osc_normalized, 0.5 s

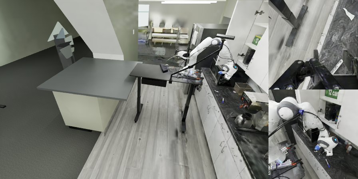R 463 -172 281, -14 32 -94, 91 41 0, 49. Camera -323 -2318 1355, -24 81 -54, 96 28 0

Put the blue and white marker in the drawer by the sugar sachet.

[0.098, -0.200, -0.303, 0.056, 0.012, -0.245, 0.00]
